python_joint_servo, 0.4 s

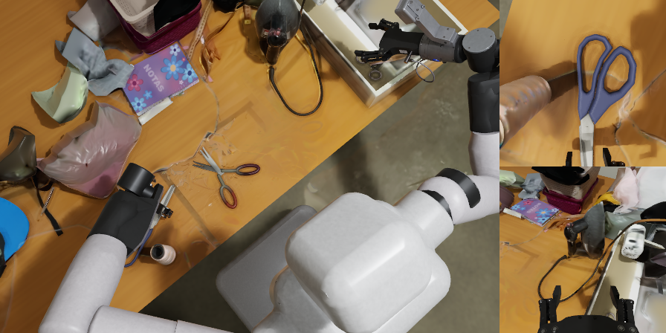R joints -25 41 59 -119 13 55 70, 365 -427 263, 77 30 -57, 38 -92 3, 70. L joints -100 37 129 -91 113 -54 26, 411 206 34, 0 0 -100, 92 40 0, 44. Camera 103 146 1241, 20 -16 -97, -63 -78 0
right.servo_j([-0.432, 0.721, 1.025, -2.074, 0.235, 0.955, 1.220])
right.gripper.move(0.070)
left.servo_j([-1.745, 0.644, 2.251, -1.583, 1.979, -0.936, 0.452])
left.gripper.move(0.044)

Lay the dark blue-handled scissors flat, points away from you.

left.servo_j([-1.691, 0.629, 2.242, -1.553, 1.966, -0.923, 0.411])
left.gripper.move(0.043)
